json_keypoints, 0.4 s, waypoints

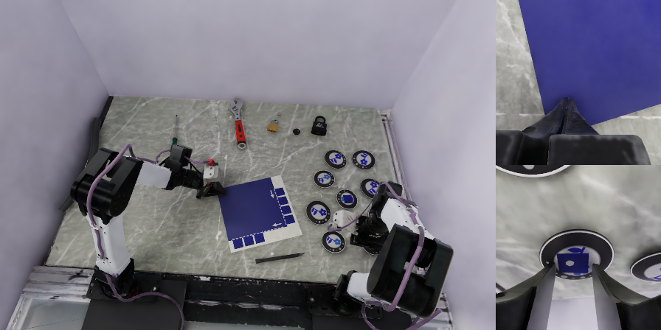R 174 -414 25, 0 -1 -100, 99 -17 0, 38. L 319 62 20, 2 -92 -40, -100 -2 -1, 0. Camera -133 -42 920, 53 3 -85, 6 -100 1
{"right": {"points": [174.7, -412.5, 145.2, 145.8, -408.7, 25.3, 202.7, -418.5, 25.1]}, "left": {"points": [316.7, 171.5, 67.7, 309.4, 61.3, 19.7, 329.4, 61.7, 19.8]}}

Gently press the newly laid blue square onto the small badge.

{"right": {"points": [171.3, -410.9, 171.5, 159.2, -413.3, 48.7, 215.1, -422.9, 56.7]}, "left": {"points": [310.4, 178.7, 55.1, 303.4, 72.0, -0.3, 323.4, 73.2, -1.4]}}
